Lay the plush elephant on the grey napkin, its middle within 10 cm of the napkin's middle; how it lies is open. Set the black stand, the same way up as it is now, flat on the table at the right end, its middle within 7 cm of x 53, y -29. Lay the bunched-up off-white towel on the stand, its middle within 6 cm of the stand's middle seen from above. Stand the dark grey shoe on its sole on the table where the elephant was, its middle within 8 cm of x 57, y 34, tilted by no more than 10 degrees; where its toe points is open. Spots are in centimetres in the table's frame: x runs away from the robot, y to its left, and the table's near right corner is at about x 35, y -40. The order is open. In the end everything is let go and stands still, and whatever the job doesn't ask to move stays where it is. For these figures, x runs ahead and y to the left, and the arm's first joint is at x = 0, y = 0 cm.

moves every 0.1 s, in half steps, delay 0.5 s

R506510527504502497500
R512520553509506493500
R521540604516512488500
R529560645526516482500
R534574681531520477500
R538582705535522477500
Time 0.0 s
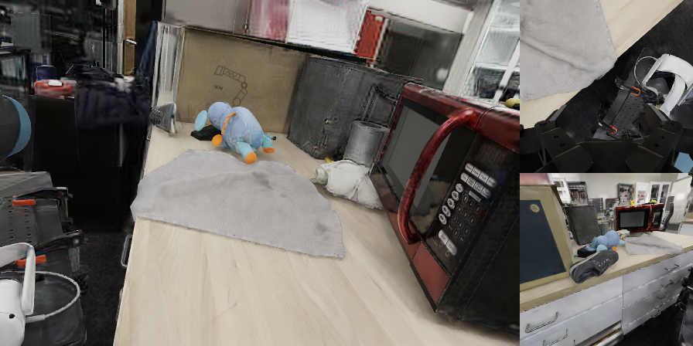C521 R454494380501600499456499410085

R540588717537524474500
R541590724539524474500
R539592727539524474500
R539592729541524474500
R537592729541524474500
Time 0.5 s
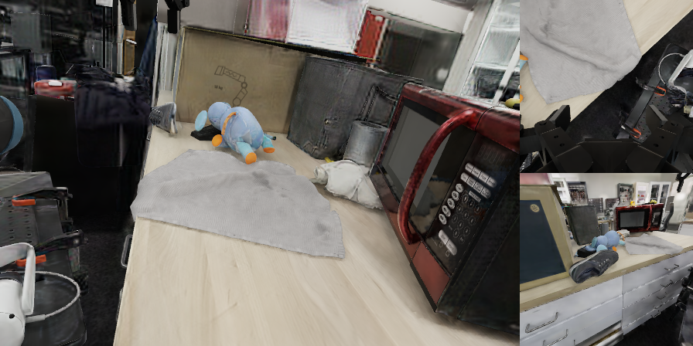C521 R458501399511599509450513415085

R537592729541524474500
R535592727541524474500
R535592725539524474500
R532586706535522475500
R527580688533520477500
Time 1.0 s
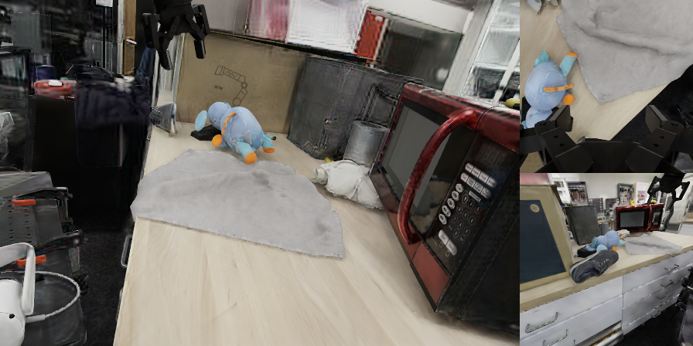C521 R466514432528593526443537427085

R520566651526516482500
R515554617520512487500
R507538576513508492500
R503526546508506497500
R499516524
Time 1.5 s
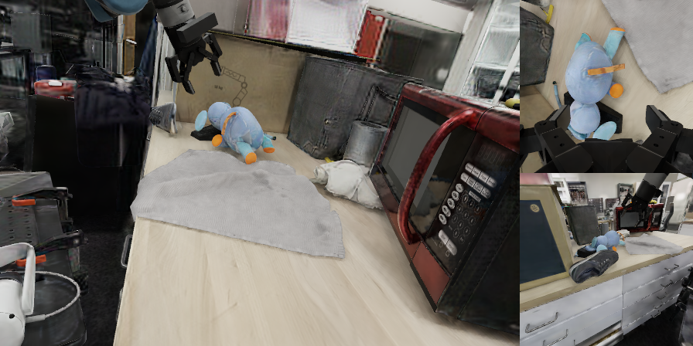C521 R473526465545581539442559444085

R500510512
R499506506
R499504504
R498504502
hold
